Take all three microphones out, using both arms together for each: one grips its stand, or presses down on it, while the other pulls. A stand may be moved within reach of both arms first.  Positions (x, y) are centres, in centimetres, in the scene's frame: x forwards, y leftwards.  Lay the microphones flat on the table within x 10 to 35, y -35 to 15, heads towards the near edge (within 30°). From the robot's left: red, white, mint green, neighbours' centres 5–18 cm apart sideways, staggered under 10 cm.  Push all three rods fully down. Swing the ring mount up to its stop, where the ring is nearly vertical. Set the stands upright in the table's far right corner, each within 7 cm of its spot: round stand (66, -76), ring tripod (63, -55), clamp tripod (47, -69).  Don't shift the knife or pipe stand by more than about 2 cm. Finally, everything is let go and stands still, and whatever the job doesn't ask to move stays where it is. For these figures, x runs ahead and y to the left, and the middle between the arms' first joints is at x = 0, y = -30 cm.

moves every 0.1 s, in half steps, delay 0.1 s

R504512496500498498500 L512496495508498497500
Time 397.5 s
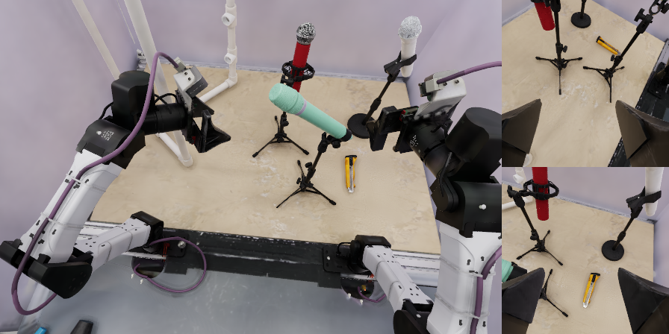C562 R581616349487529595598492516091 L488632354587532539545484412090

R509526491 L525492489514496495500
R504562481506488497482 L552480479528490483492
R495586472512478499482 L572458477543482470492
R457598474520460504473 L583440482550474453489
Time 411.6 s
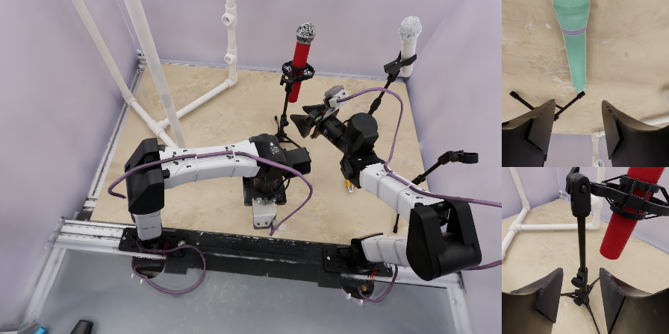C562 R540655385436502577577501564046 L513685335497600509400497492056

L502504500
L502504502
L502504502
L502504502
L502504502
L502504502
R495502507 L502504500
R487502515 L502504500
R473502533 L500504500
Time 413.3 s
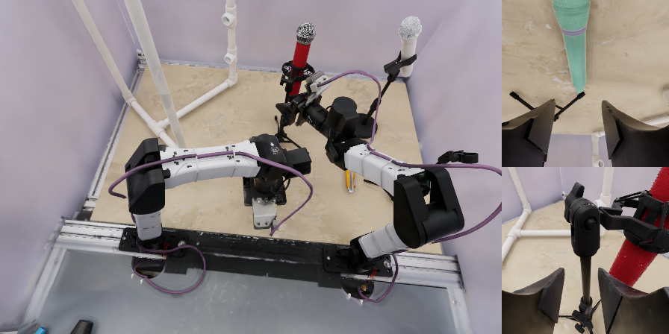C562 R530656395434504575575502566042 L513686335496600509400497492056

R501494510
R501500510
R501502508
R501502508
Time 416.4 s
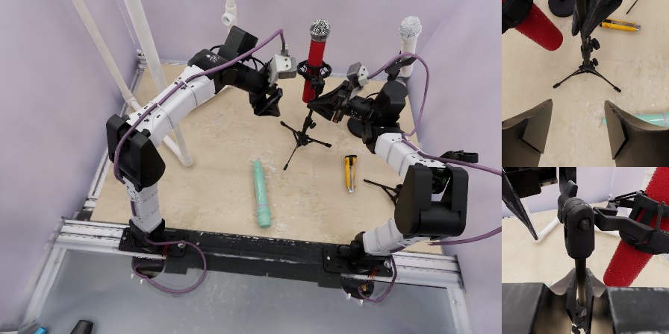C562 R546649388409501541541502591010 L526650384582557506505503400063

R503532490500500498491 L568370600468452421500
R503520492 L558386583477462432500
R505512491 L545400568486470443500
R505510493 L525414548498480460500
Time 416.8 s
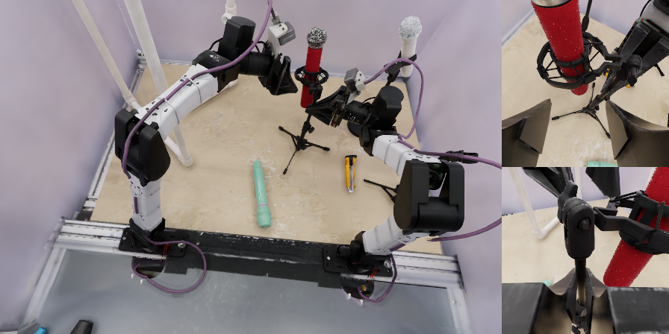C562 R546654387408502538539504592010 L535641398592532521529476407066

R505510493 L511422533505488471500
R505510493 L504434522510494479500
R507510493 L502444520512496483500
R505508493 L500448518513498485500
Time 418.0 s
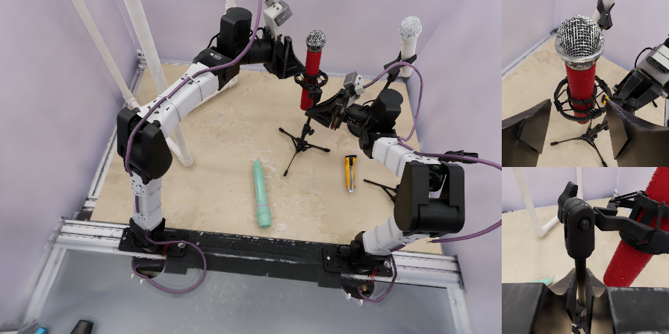C562 R546655385407502538538502593010 L538630403594517528532473409066

L498506498
L500506496
L500506496
L498506498
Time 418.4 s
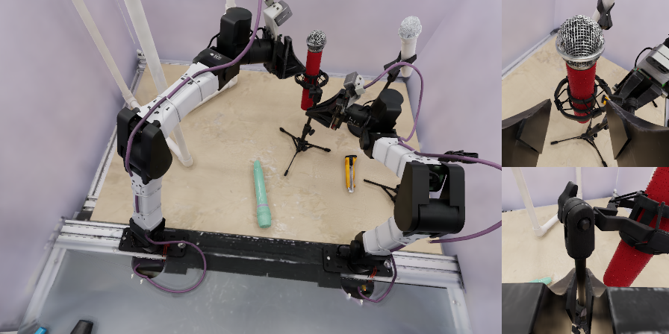C562 R546655386408502538538501592010 L538630403594517528532473409066

L500506496
L500506498
R500500500 L512508501
R500502500 L527510505
L556516515
L583518522
L580518516498498504500
L567518505
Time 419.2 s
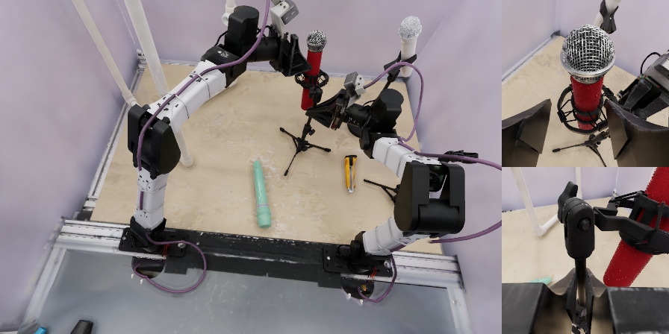C562 R546655386408502538538501592010 L544631407595516528531474409066

L536510498496498504484
L516498500500496502484
L506494501500496500488
L504496502
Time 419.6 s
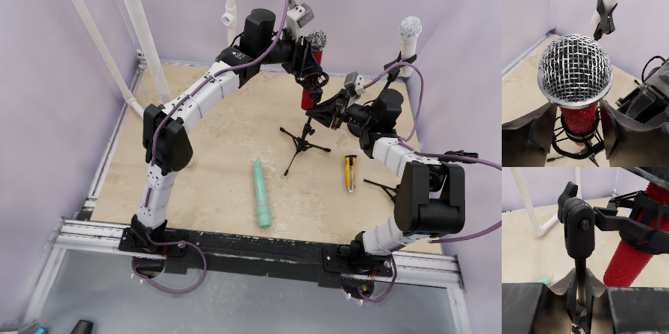C562 R546655386408502539539502592010 L551634406595518527531473409051

L506496499
L506496499
L506496499
L506496499500500500460
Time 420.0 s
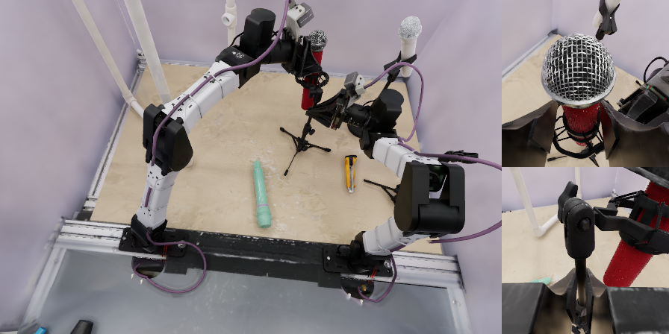C562 R546655386408502539539502592010 L550633407594518528532474409051

L504500500500500500460
L500506502500498502461
R498502496 L500506500500500500462
R498502496 L500506500500500500462
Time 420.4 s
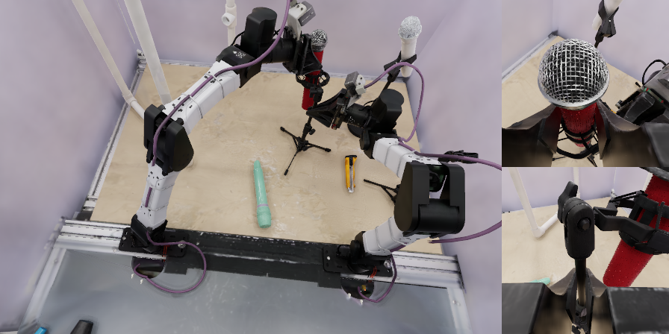C562 R547655386408502540540502592010 L551632407594518528533473409039

R498502496 L502506500500502500462
R498510496496498500491 L502496496508502501490
R498516496494498501491 L501486494518502502490
R500516496494498501491 L501466490537500504490
R500518496494498501491 L501448486553500505490
R498518496492498501491 L498430480571500505490
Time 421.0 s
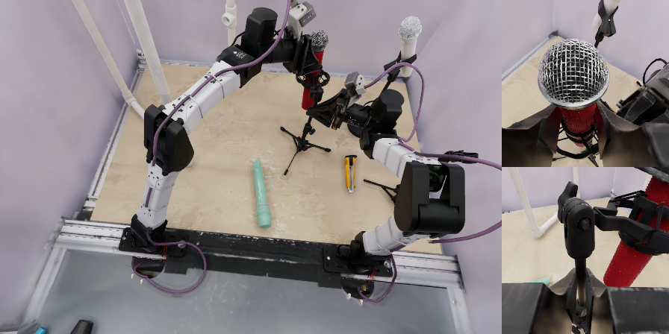C562 R547655386408502540540502592010 L551633406594518528532476409039

R498520496492498501491 L495410472585500506490
R498520496492498501491 L496406462593500505490
R498520496492498501491 L497406454593502507490
R498522498490498501491 L498408444593502507490
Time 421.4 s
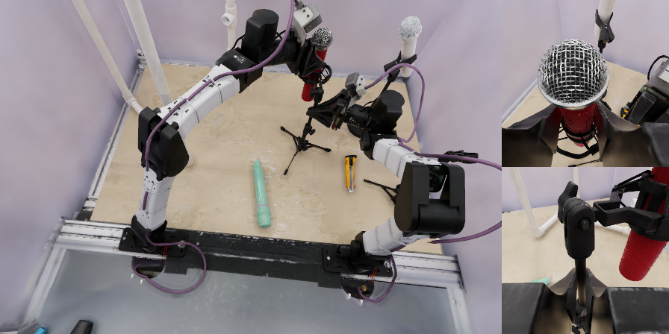C562 R547655386408501540540501592010 L552627403594512533533501406039

R498522500490498501491 L498408440593502507490
R498522500490500501491 L499416430593504505490
R498522500490500501491 L500418424591504505490
R498522502488500501491 L502426415589506505490
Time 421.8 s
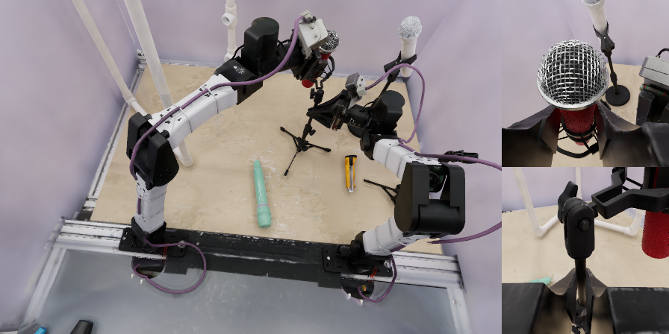C562 R547655385408501538538501592010 L552620397593504536533534412039

R500524504488502501491 L503430409589506505490
R501524506488504501491 L504440403587506505490
R501522506488504501491 L506448397585508504490
R503524508488506501491 L505458393583508504490
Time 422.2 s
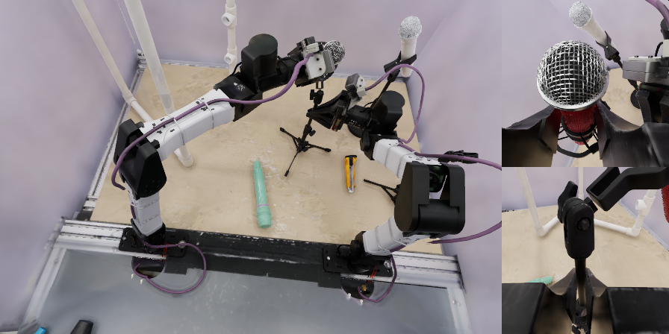C562 R546655384407501537537500593010 L552615388593495536531564430039

R503524510488506501491 L507466389581510504490
R503524512486508501491 L509478387579510506490
R505524512486508501491 L511488384577512506490
R505524514486508501491 L513500384575512507490
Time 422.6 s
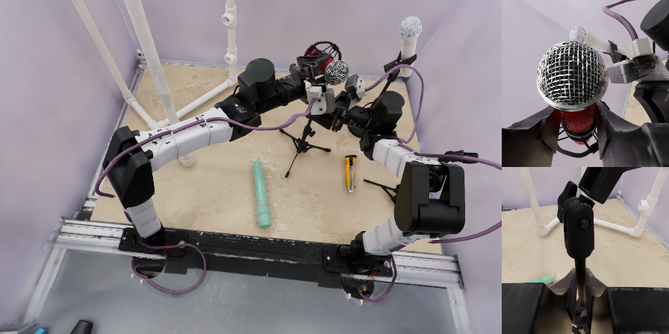C562 R546656384406501535535500594010 L552614377593486534529586457039

R505524514486510501491 L513512384573514507490
R505524512486508501491 L511516388565514506490
R505524512486510501491 L513518388555516507490
R507522513486510501491 L513508392533516507490
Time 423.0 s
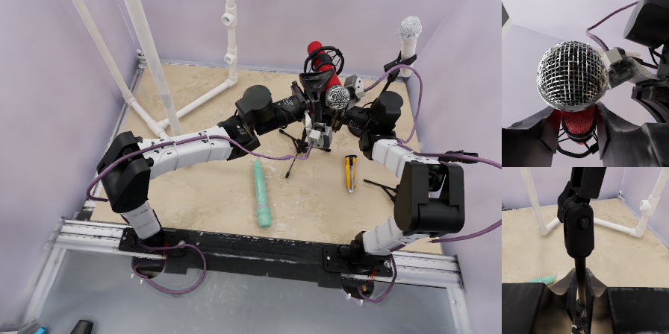C562 R545656383406501535535500594010 L553617367593478528526596488039

R507522511486510501491 L514500396515516505490
R507522513486510501491 L513494392507516505490
R508524515484512502491 L512494380505518506490
R508524517484512502491 L511494372505520506490
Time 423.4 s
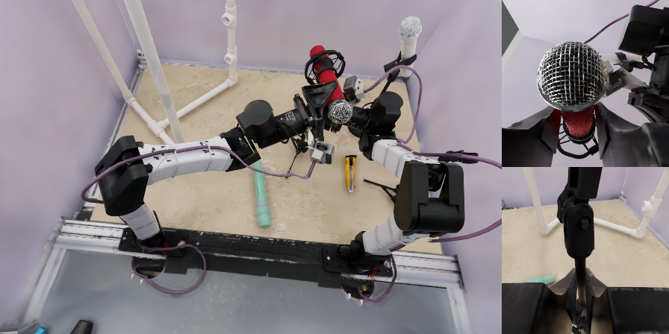C562 R545656383406501533533499594010 L554617359593477528525597495039

R508524515482512502491 L507494373507518505490
R508524515482512502491 L508494377506518503490
R508524515482512502491 L506494379506516503490
R508496517492512501491 L504496381506516503490
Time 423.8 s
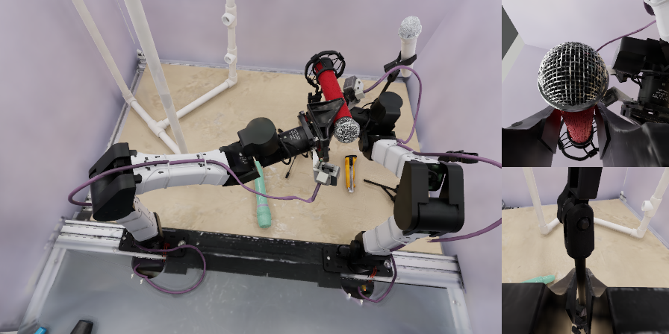C562 R545656383406501534534499594010 L555617346594478526524597495039

R508466515500510502491 L503494387502514502490
R507444513502508502491 L500492401502514502490
R506424503506502501491 L492488437500506500490
R504426496508498499491 L478476480
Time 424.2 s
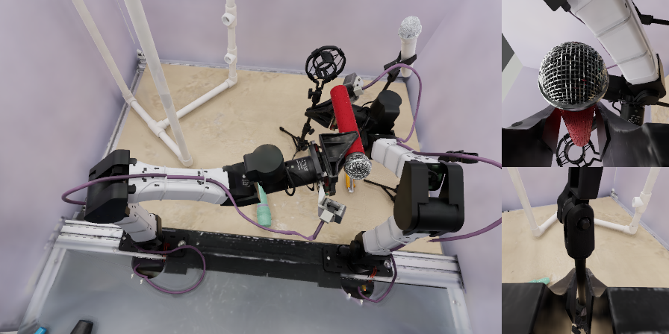C562 R546657387409502540540503591010 L559620327597482516519598494039

R501430488512494501491 L472470505501492492490
R498432482518492500491 L472466503503494492490
R498432480520490500491 L474466501503496490490
R496432480522488500491 L474464499503498490490
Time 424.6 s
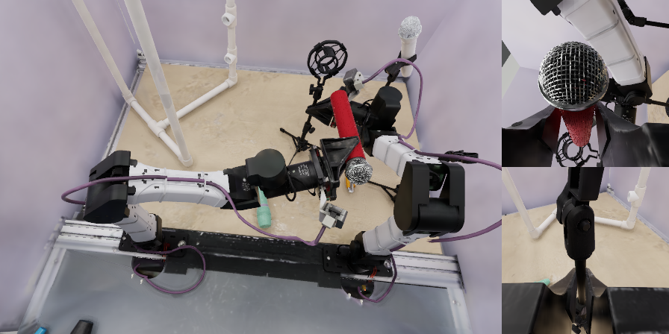C562 R547656389410504543543507590010 L559621326597483517518598493039

R496432478522488500491 L474464499503498490490
R496434480522488500491 L478464498503500490490
R494436482524488498491 L484468498503500492490
R493444489526490497491 L492482499501500494490
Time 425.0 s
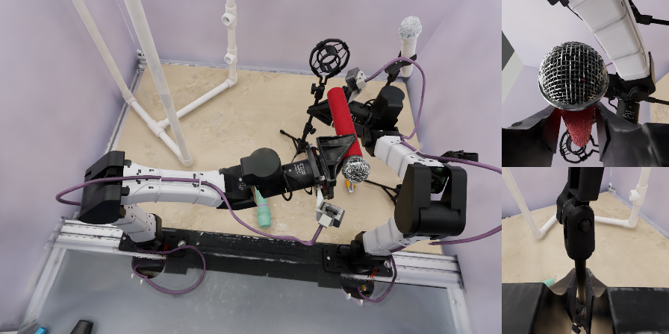C562 R547654387410504542543510590010 L557618326597481518520598494039

R496462496522494498491 L500496498
R498486500516498496491
R501500506508500497491 L504504500
R501504508 L504506502
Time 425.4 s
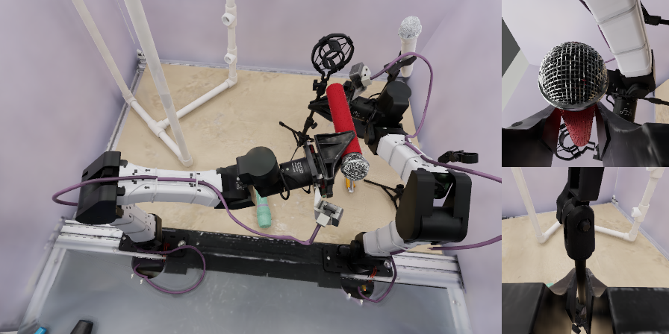C562 R546647385408501539539502592010 L556616326596479518523597495039

R501504508 L504506502
R501504508 L504506500
R501504506 L504508500
R501504506 L504508500
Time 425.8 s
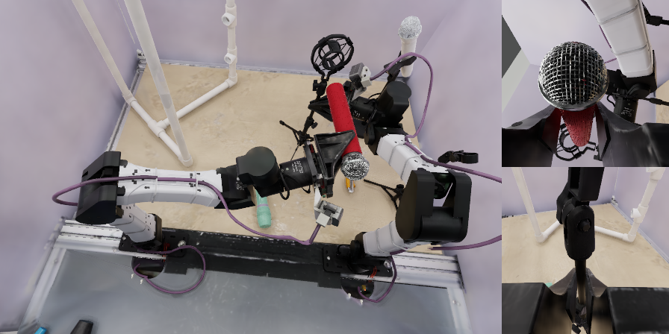C562 R546647385408501538538500592010 L555615326596478518523597495039

R501504506 L504508502
R500504504 L504506500
R500504504 L504506500
R500506504 L504506500
R500506504 L504506502
R510506517498508502491 L490518503501498510490
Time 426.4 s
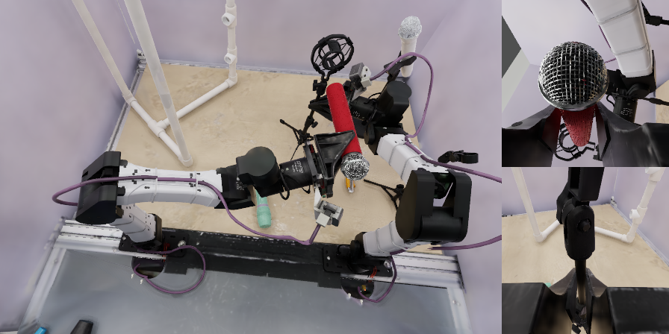C562 R546647385408501539539499592010 L556615326596478518523597495039

R517502528498516502491 L478532504502496518490
R536498561498536500491 L445568512504488542490
R553492589498554500491 L409590519506482560490
R572490615498570500491 L378600524507478574490
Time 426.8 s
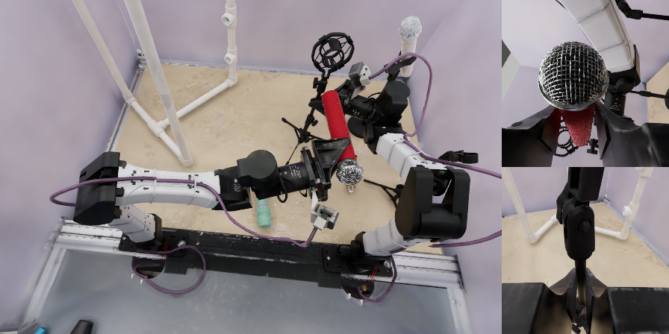C562 R548648390411501546546499589010 L553624326598489519512599496039

R583496630496580500491 L364608530508476580490
R590504636492586501491 L363632536507478590490
R592504636492588501491 L363660540504478600490
R594498633494588501491 L359678542499480607490
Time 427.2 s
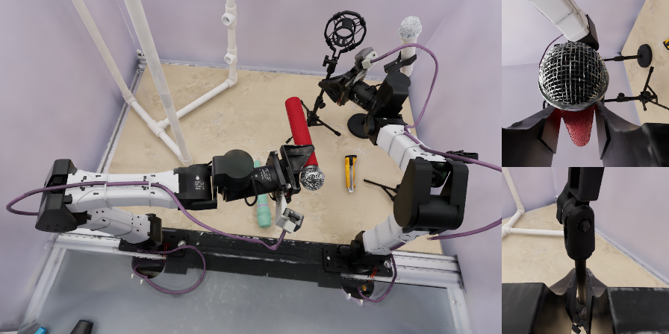C562 R559647408433502574574500567010 L535634329594518528481598499039

R589492630496588500491 L353680537497484607490
R587490628498588500491 L344674532492486605490
R591486626500588500491 L338664528490490603490
R590488616500584500491 L336658524484492600490
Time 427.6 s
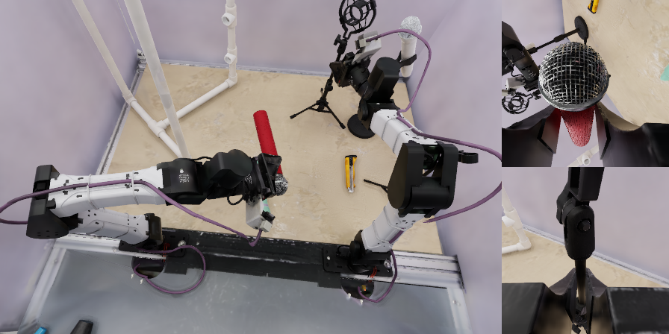C562 R572648429468506594595501532010 L518656334574558534440580494039

R591490606500582500491 L333654521480496600490
R569512567502560500491 L333654515473500597490
R546534534504540502491 L334656506468504598490
R523546506504522502491 L337658500459506595490
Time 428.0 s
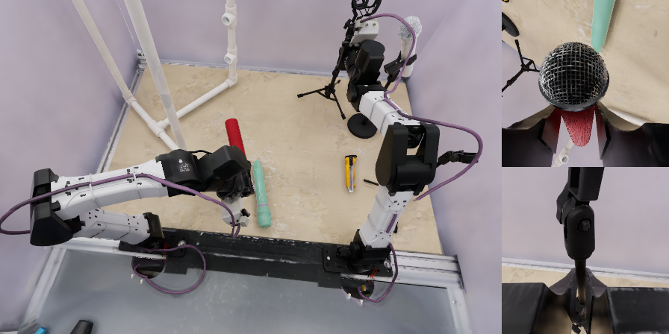C562 R583651444502509600600499498010 L498675341542585533414548486039

R508542499508510501491 L339650494455508591490
R498532498510504503491 L370640487459508572490
R494526497510502503491 L398630480465510556490
R494524497508500503491 L435610474475510535490
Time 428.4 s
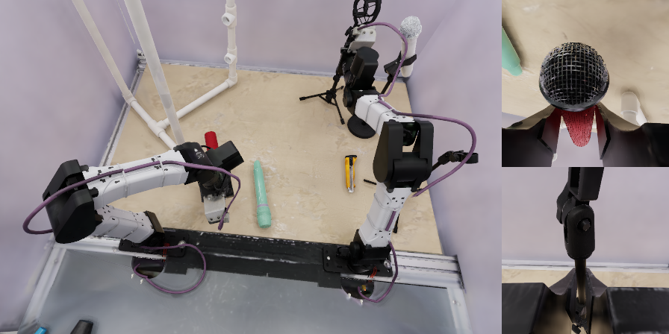C562 R586657445509509599600499491010 L479697344506598518402509480039

R494522497 L462590478484506518490
R496522496502500502529 L481562486491504507490
R496520496500500502529 L485544489492502505490
R495520494500500502526 L485526491492500505490
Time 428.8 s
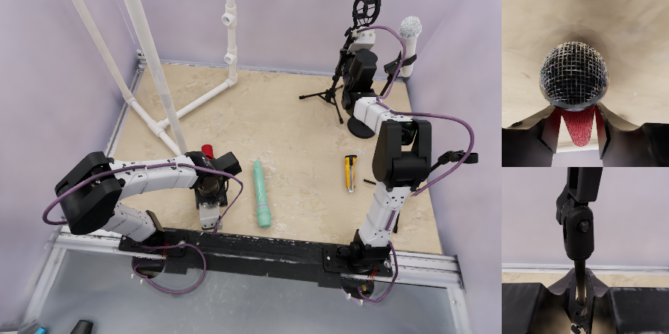C562 R586656445509505599600499491024 L474710342497599513401500483039

R495530494 L483516488491500507490
R494530480494498503500 L479512486491498509518
R493526471492498501500 L474514482489498509518
R490508445494498501506 L472514483489498511517
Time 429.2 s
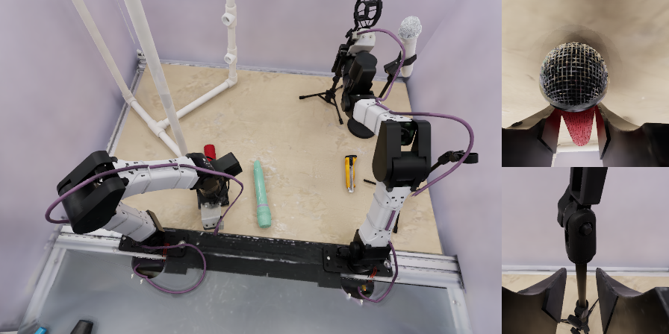C562 R586659444509505599600499491038 L476711343500599514401502484047

R486474421500500502506 L470512479487498511500
R483428409508500501507 L470498479487500513500
R481388411516502500500 L474480480489500511500
R476346440522508500500 L480442484491500509500
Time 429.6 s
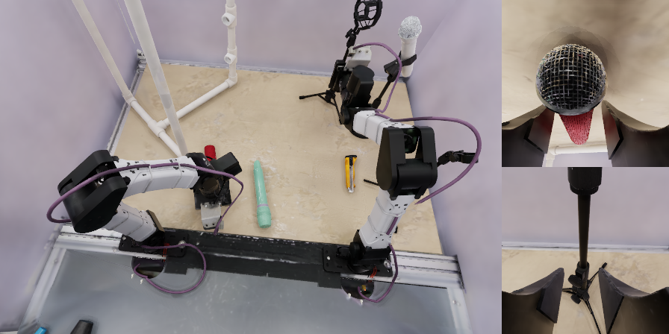C562 R585666435509513599600498491044 L475712343499599513401501483056

R472334459520514498500 L489404491494500505500
R469336473516518496500 L498362496
R472334481514518495500 L495344494
R488328481514520495500 L482370486494500505500
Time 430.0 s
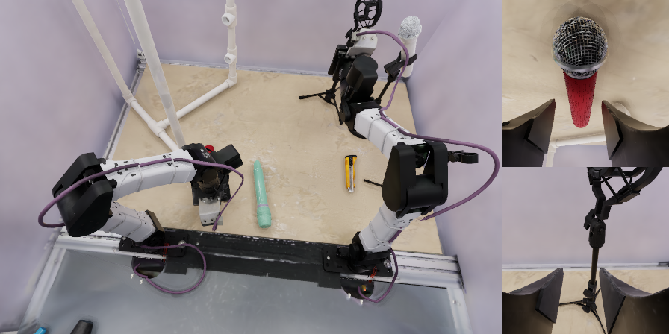C562 R578641429513499599599500487046 L476700344498599512401500483056

R502324480515520492500 L474404478493500509500
R519326490515518492500 L469448475491500511500
R530330499517516492500 L472470477491500509500
R546350518515514492500 L482478484494500505500
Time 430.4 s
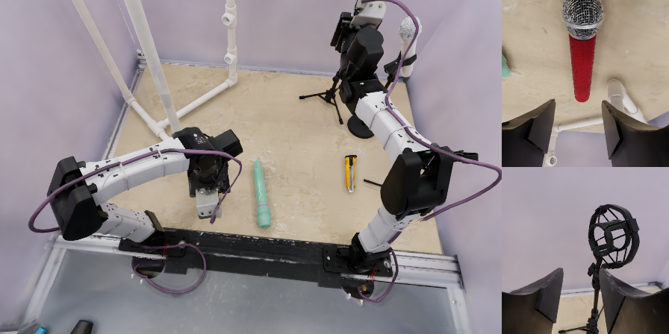C562 R576614428521486597598501479046 L475687343496599511401498483056

R558382536511512493500 L489480489
R555442547499508492500 L495478492
R551482543491506491500 L497478494
R527506527487502491500 L498480496
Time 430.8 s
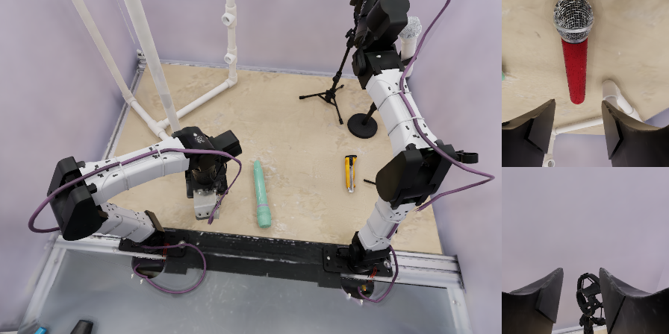C562 R584590432528472592596505473046 L473687342494599509402496483056

R505508514489496493500 L498486496
R496504504491494493500 L498494496
R496502500491494495500
R496502500493496495500
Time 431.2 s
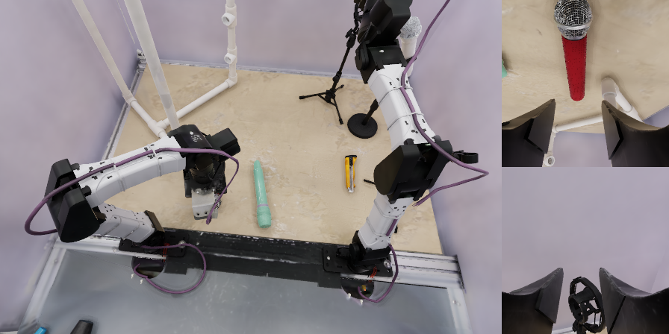C562 R586591434529474592596503471046 L473684342495599509401497483056

R498500500493496495500
R498498500495496494500
hold
hold
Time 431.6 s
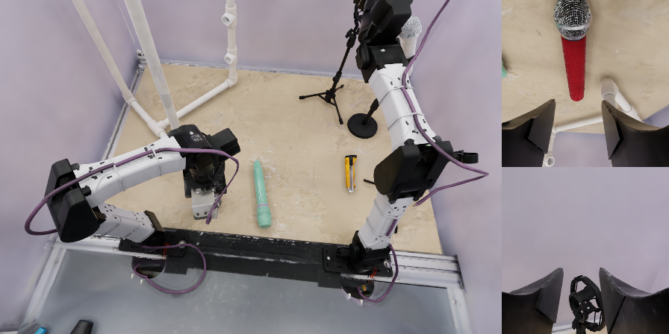C562 R585591434527475593596500473046 L473684341495599509401496483056

hold
hold
hold
hold
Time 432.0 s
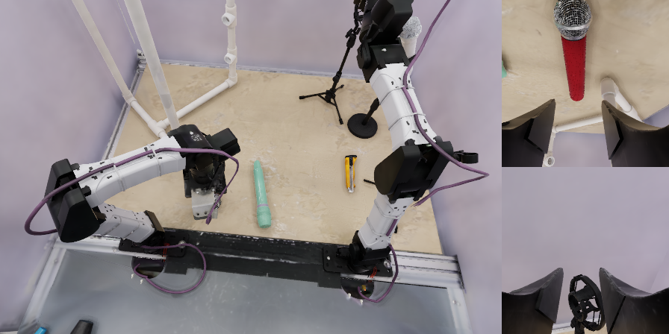C562 R585592435525476594596499474046 L473684341495599509401496483056

hold
R507496511500502502487
R512494523502504502487
R521494546502506502466
R526508564498508502475
